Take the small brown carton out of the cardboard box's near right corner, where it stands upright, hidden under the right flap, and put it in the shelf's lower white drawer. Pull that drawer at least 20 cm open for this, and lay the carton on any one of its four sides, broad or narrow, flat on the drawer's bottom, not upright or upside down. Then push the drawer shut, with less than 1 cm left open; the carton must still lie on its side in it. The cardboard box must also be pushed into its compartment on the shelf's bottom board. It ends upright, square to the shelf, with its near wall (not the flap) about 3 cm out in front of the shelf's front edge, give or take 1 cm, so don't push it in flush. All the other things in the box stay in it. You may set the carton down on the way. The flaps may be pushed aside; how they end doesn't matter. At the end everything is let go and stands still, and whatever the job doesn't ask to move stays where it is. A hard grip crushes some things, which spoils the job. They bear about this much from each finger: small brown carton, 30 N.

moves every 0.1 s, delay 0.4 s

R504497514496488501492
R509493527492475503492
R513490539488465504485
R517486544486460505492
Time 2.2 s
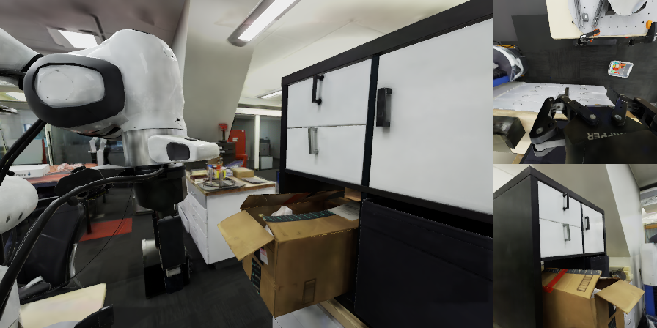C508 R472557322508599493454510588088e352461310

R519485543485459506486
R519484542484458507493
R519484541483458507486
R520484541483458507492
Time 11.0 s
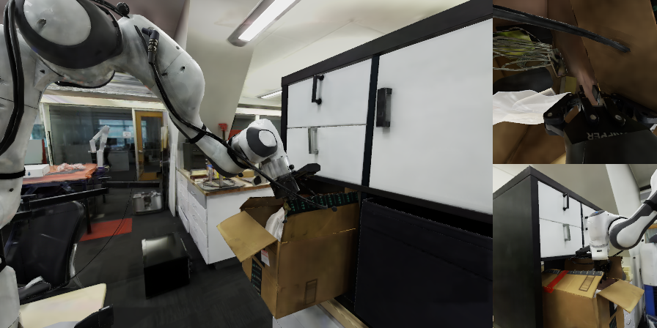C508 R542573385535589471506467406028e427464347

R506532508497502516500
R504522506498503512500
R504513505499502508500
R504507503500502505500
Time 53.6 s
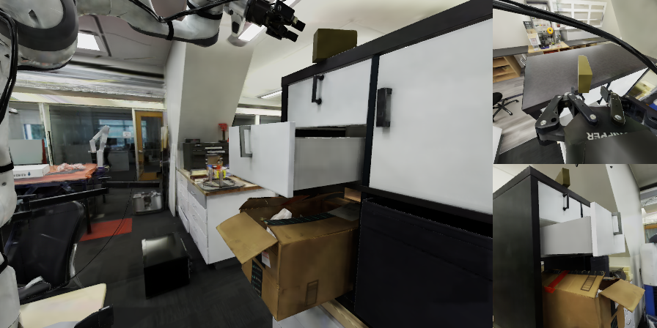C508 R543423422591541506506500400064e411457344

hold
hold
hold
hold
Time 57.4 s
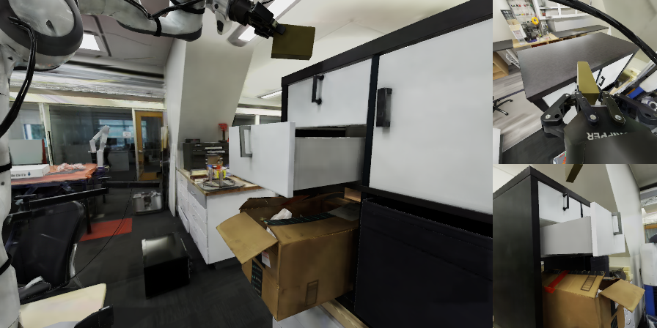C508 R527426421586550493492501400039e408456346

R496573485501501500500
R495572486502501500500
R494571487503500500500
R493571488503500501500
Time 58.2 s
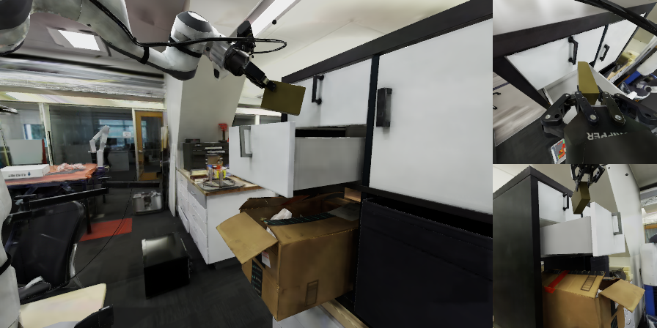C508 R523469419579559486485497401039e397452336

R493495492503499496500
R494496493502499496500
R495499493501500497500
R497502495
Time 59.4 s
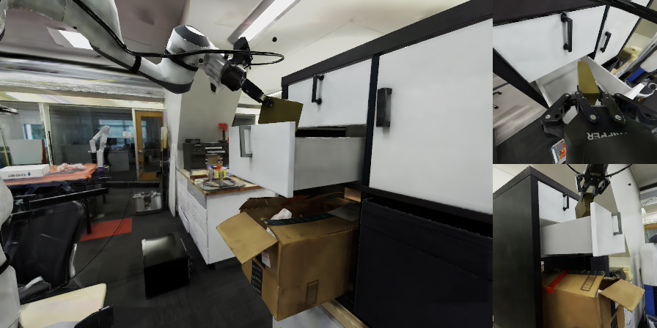C508 R521478416580559488485500401039e393451331

R502499502
R502499502
R502499502
R512513500
R522527498
R531540497
R535549495500499502500
R535551494
R533549494
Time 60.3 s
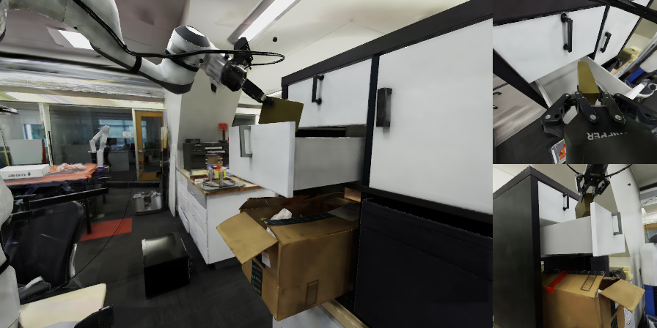C508 R522479416580559487485500401039e393452332

R532543495
R532538496
R532532496
R533528497
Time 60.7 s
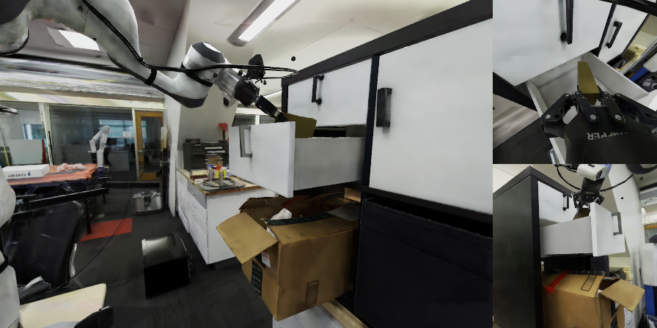C508 R532492415579560487485499401039e399453335

R528524499
R522521501
R514514503
R507506503
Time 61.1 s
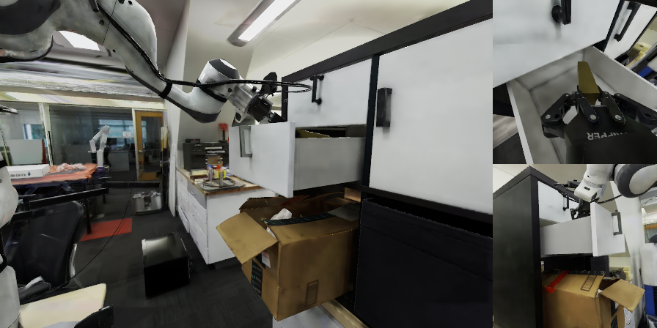C508 R542504413579560487485499401039e406454338

R504500503
R502499501
R502499501
hold
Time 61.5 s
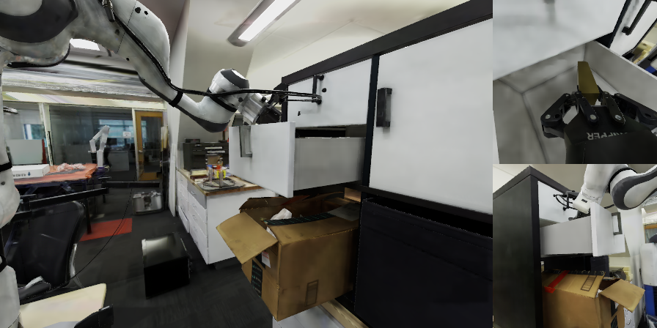C508 R548510412579560488485499401039e411456341

hold
hold
hold
hold
R499500502
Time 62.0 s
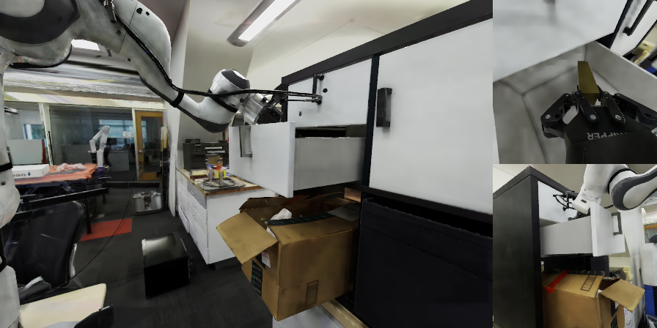C508 R549510412579560488485499401039e411456341

hold
hold
hold
R500500499500501500512
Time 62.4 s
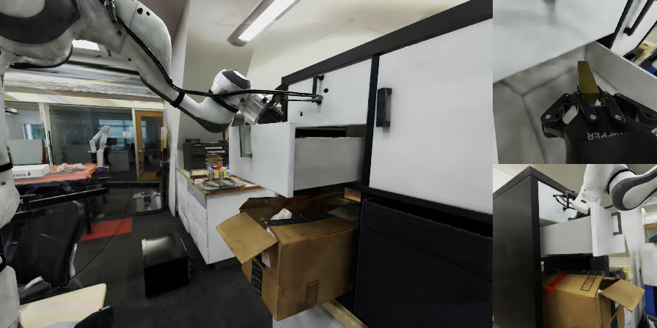C508 R549510413579560488486500401039e411456341

R500500499500501500512
R499500499500501500510
hold
R499502499
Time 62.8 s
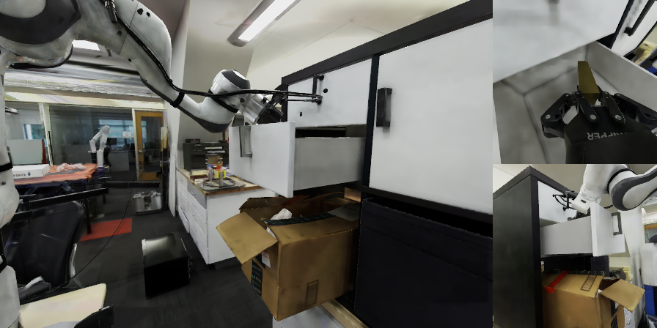C508 R549510413579560488486500401039e411456341

R499502499
R499502499
R499501498
hold
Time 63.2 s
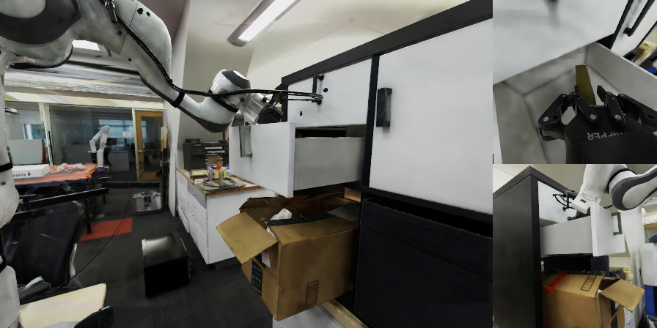C508 R549510413579560488485500401050e411456341

hold
hold
hold
hold
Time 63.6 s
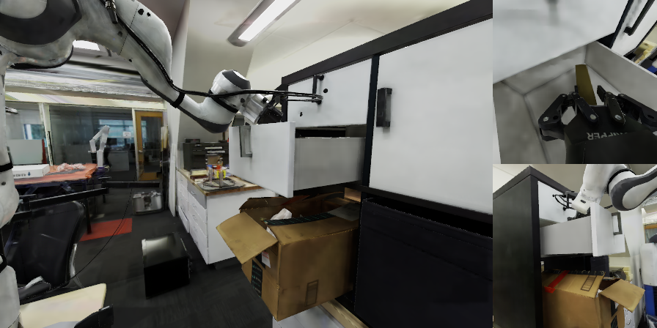C508 R549510413579560488485500401050e411456341

R489487501
R479475503
R467461503
R456453502
R446448499
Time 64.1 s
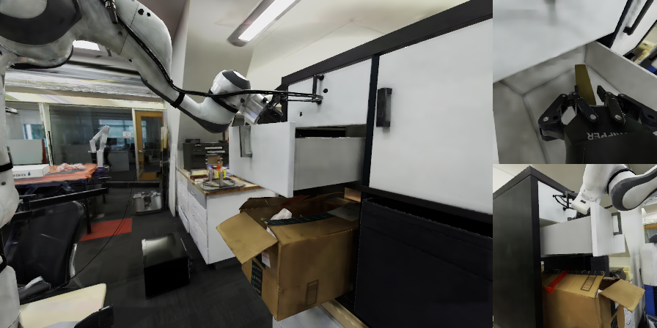C508 R549510413579560488485500401050e411456341

R440448496500498503500
R434454491499496503494
R429462487499495503494
R423478481498493503479
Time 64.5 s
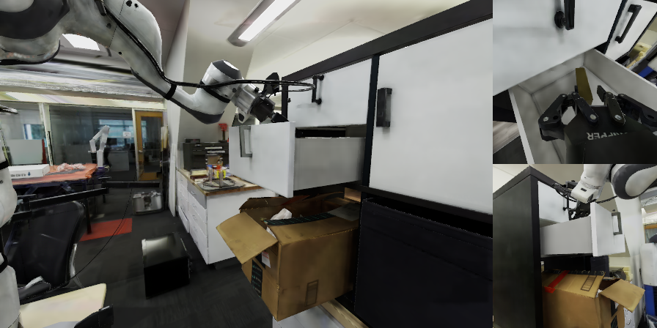C508 R542500415580558487483501401050e406454339

R418490476498492503484
R416502471498491503468
R415508468498491503478
R424525470498487504473
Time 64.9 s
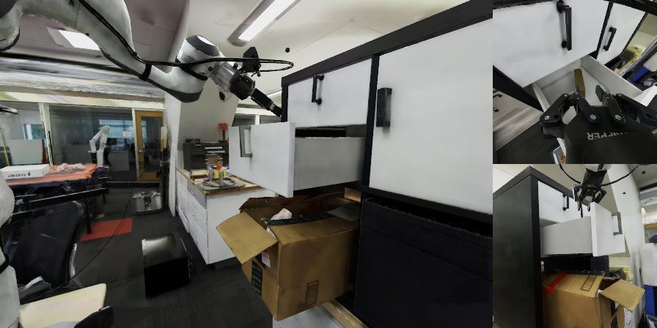C508 R525483415581558489485502401042e394452332

R434540473498484504478
R456557480498481505487
R474568487499478506500
R487554491500483506500
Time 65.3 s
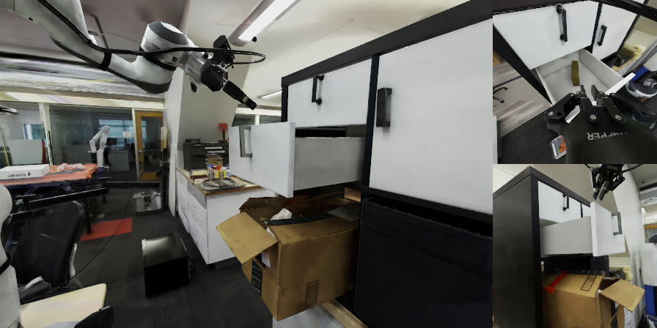C508 R504480411580559494491502400017e379452320

R492535495500488504500
R492515499501492502500
R492504502501494501500
R493502501501495501500
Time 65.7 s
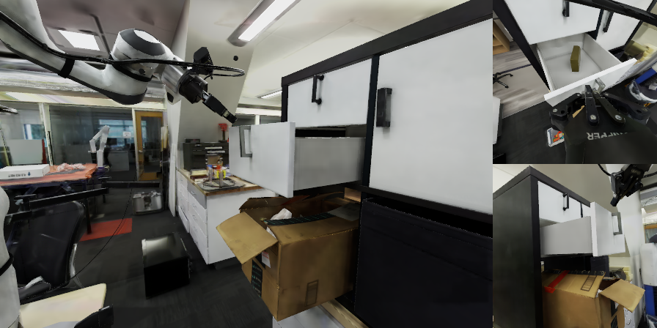C508 R492491406579561502504499400000e370455309

R494502501501495501500
R495502499500496501500
R496502499
R498501499
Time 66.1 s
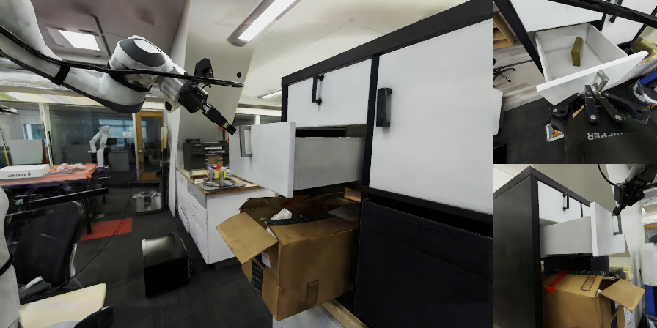C508 R491499405577564507510499401000e369456306

hold
hold
hold
hold
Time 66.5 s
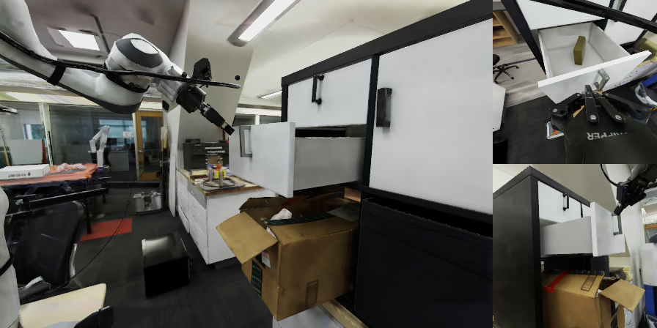C508 R490500405576564510514500401000e368456305

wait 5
R511502506
R520503511
R533504518
R544502523
R555500529
R562499533499500497500
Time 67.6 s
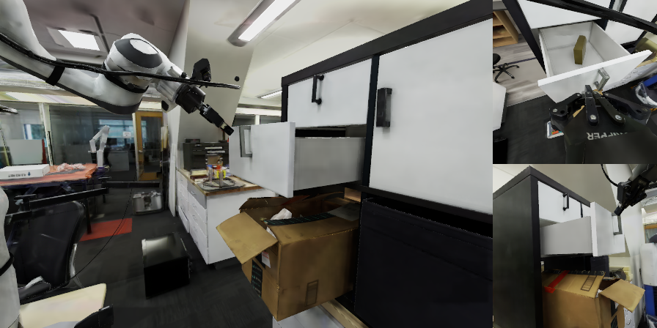C508 R490500405576564511514500401000e368456305

R500500500500500500500
R500500500
R495500497
R495498497
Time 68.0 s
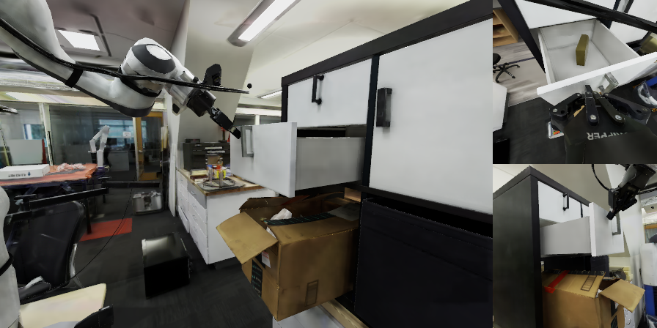C508 R496502408575566511514501401000e373454310

R495498497
R500498500
R505497503
R511496506
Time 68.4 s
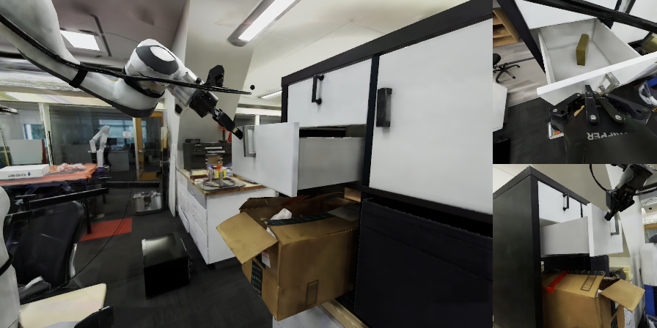C508 R498503409574566512514501401000e374453311

R517496509
R526496514
R535495518500499499500
R542495522
R546495525500499498500
R548495526
R549495526499500497500
R549495526499499496500
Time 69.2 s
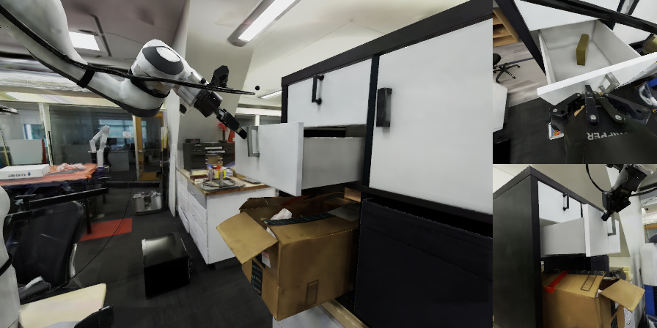C508 R501503411574566512515501401000e377453314

R549495526499499496500
R549495526499499496500
R549495526499499496500
R549495526499499496500
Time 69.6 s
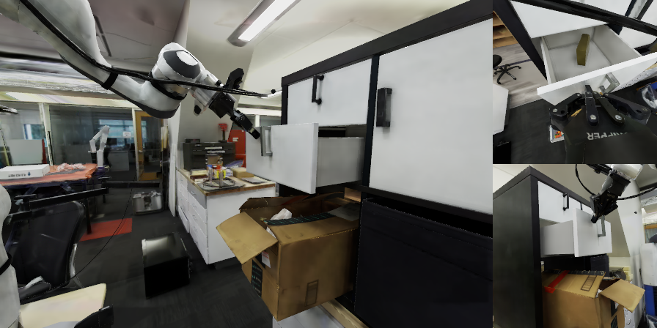C508 R511503416574566513515502401000e385451321

R550495527499499496500
R550495527499499496500
R550495527499499496500
R549495526499499496500
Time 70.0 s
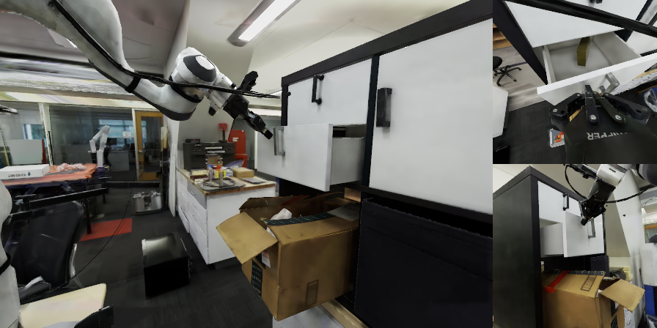C508 R522503422575565513516501401000e393451328

R546495525500499496500
R538495520500500496500
R534495518500500497500
R530495516
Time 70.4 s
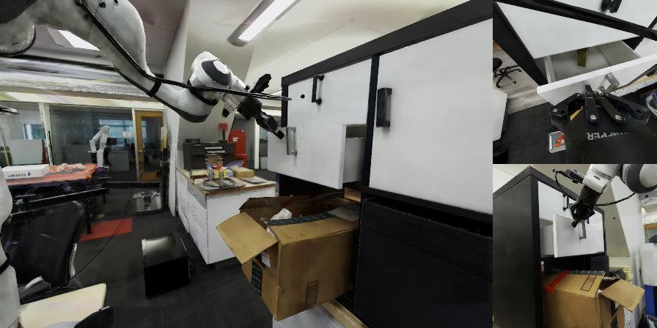C508 R533503428576564513517501401000e402453335

R527495514
R522495512
R520495510
R518495509
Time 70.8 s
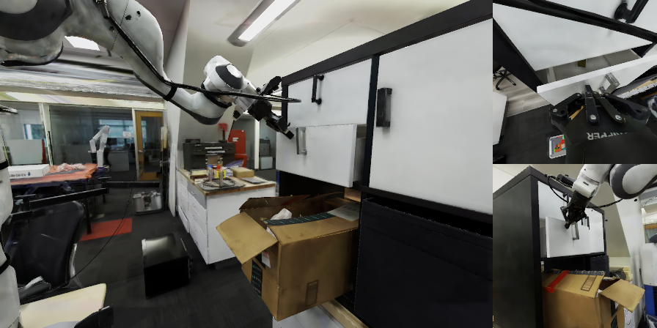C508 R541503432576563514517501401000e409455341

R517496509
R517496509
R518496509
R516496508
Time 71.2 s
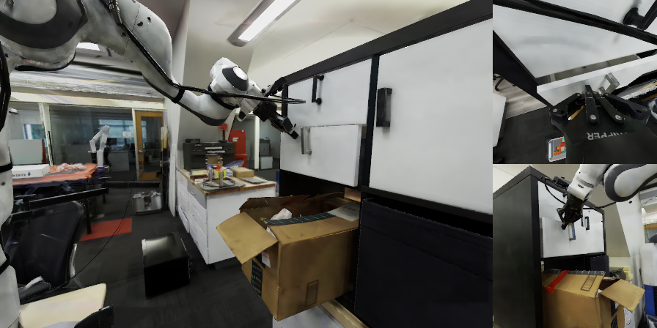C508 R545503434577562514517500402000e412457343

R513496507
R511496506
R509496504
R508496504
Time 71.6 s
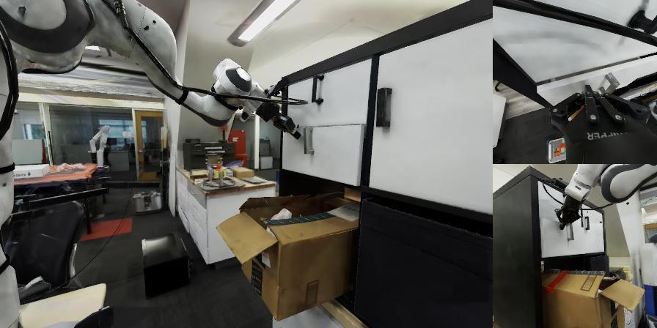C508 R548503436577562514518500402000e414458345

R506496503
R504497502
R502499501
hold
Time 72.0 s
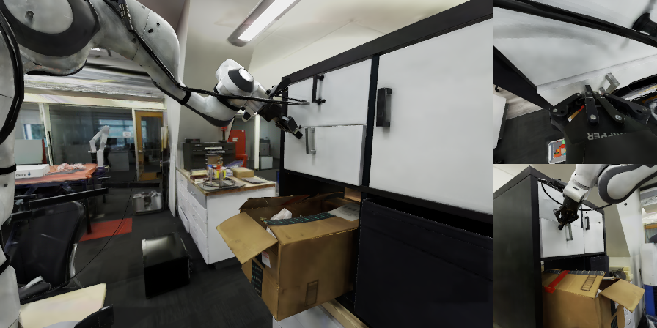C508 R549503437577562514518500402000e415459346

hold
R498501499
R498501499
R498501499
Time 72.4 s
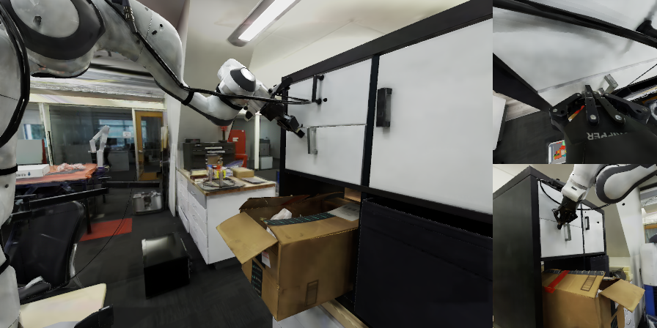C508 R551502437578561514517500401000e417459347

R498501499
R498501499
R498501499
R498501499
R479502489500504496500
R460503478500509493500
R442507466501512490514
R429510457502514489507
R426516448503513489522
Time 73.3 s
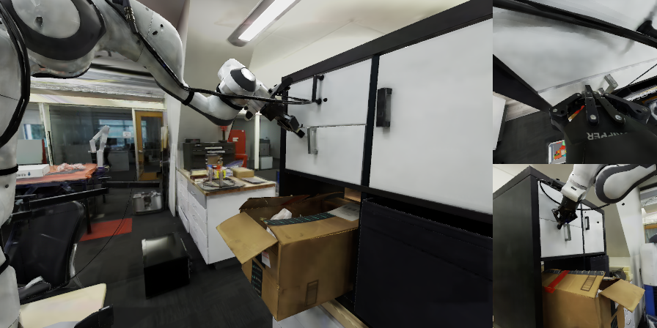C508 R551502437578562514517500401000e417459347

R427521443503512489513
R430527441502510488533
R433530440502509488524
R435535443500506489532
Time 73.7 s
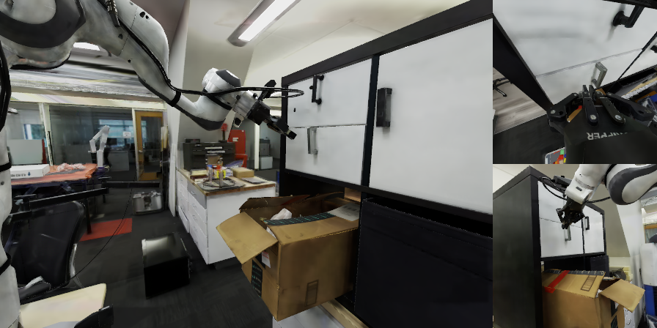C508 R540503432585553504507497400010e408456342

R438537444498504490523
R443543447493499492527
R447547450489496493518
R455550456486492496516
